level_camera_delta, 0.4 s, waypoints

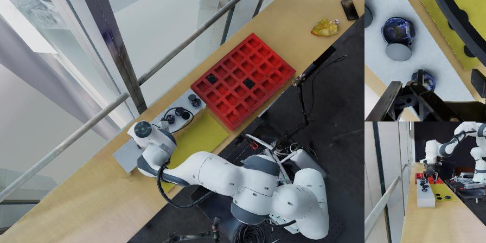R -146 1331 247, -1 100 -2, 14 -2 -99, 68. Camera 1466, 1 96 28, 100 -1 0

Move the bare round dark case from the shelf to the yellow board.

R457516522502456499499
